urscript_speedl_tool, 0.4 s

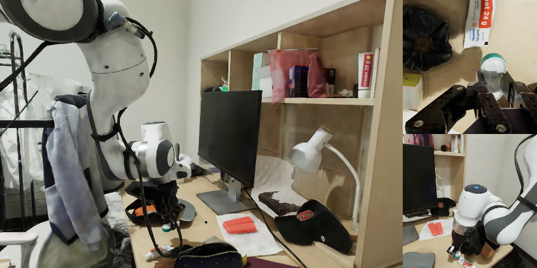R -91 403 741, 12 98 17, -78 -1 62, 25. Camera 472, 0 14 99, 100 -2 0

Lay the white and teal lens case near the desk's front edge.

speedl(in_tool([0.069, 0.078, 0.027, 0.02, 0.00, 0.08]), a=5)
rq_move(211)
